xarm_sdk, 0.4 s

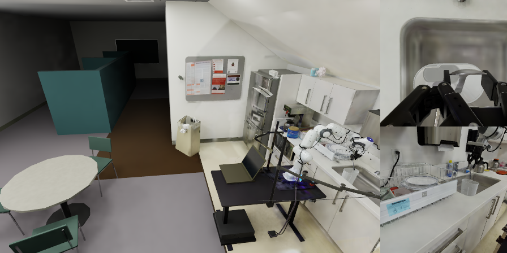R 610 -79 345, 10 32 -94, 100 -2 10, 46. Camera -1537 -1760 1689, 11 90 -43, 99 -13 0
arm.set_servo_cartesian([609.9, -79.3, 344.9, 174.1, -18.7, 90.8])
arm.set_gripper_position(438)

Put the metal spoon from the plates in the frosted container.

arm.set_servo_cartesian([622.9, -89.9, 265.9, 173.4, -18.7, 91.4])
arm.set_gripper_position(52)
